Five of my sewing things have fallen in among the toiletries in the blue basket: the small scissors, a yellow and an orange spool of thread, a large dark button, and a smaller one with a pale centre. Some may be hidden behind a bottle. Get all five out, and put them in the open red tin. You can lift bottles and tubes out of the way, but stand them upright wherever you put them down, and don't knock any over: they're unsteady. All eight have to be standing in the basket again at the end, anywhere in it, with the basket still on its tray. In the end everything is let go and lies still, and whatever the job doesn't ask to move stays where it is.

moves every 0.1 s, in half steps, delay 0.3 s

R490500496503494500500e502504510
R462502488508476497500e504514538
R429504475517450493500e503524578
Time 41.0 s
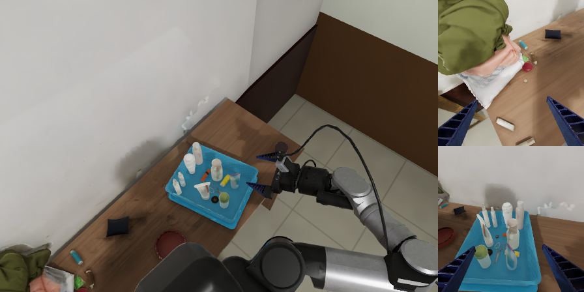C560 R523718352412529537540503592104e602668269 L378720213474559576594499533103e454678129

R406504465525430490500e496530614
R404506458533418484500e481526636
R415504460541410478500e464512647
R436500473548408473500e444492648
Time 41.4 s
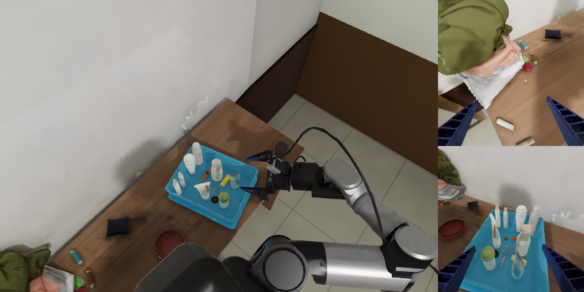C560 R513719348406530517515493599104e602671279 L378720213474559576594499533103e454678129

R459494495553412467500e429470638
R480484520556422464500e423452614
R495470541554436463500e423440587
R504460549549452466500e433438558
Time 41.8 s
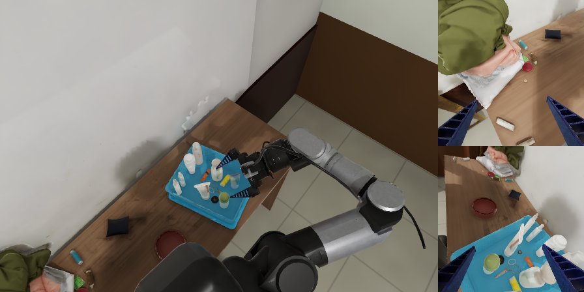C560 R499721339419550469450468581104e594671307 L378720213474559576594499533103e454678129

R507458546539468473500e448446534
R505470531525482484500e470466516
R501486514511494494500e486486507
R500498503
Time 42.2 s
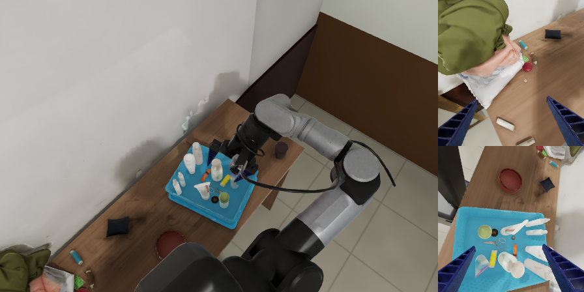C560 R499717345449578464416464541104e581661324 L378720213474559576594499533103e454678129

hold
hold
hold
hold
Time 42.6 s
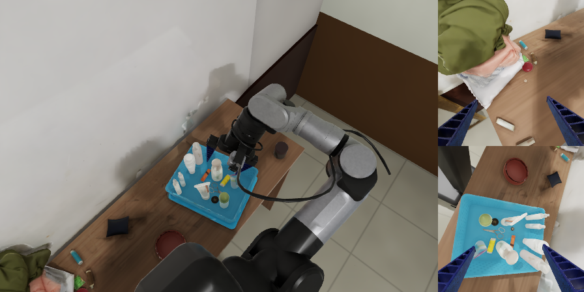C560 R500714349457585469411466531104e577657326 L378720213474559576594499533103e454678129

Re499498501
R500502500501496501500e499500501
R499504499503490503500e497502503
R499506499504488504500e497506503
R497508500507486504500e499508504
R497512497509480502500e498510506
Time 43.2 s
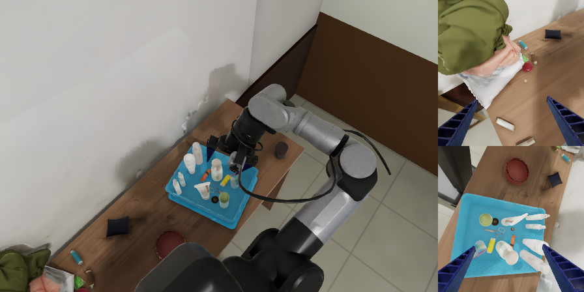C560 R500714349457585469411466530104e577657326 L378720213474559576594499533103e454678129

R494514495510476504500e496510507
R494516495510474506500e498512506
R490518494512470508500e496514507
R488520492513468506500e494516510
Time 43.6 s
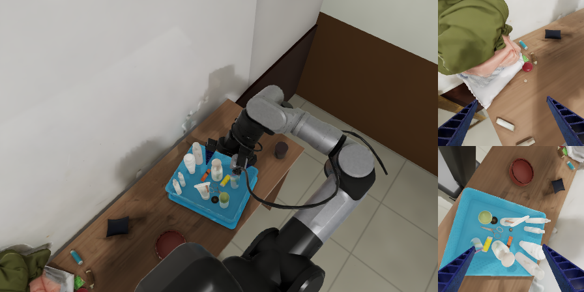C560 R499716349459585468409463519104e577658326 L378720213474559576594499533103e454678129

R485520490514464505500e489516512
R482520487516460506500e488514513
R481520486516458506500e485512514
R479520484516456506500e481512515
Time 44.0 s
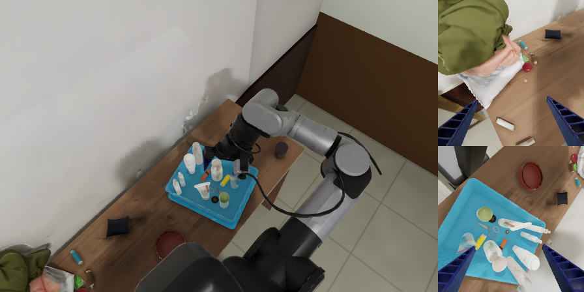C560 R497720348462587468410458492104e575662328 L378720213474559576594499533103e454678129

R476520484516454506500e480510517
R476520484519452506500e477508517
R476518484519450506500e474504517
R476516484519448503500e471500517
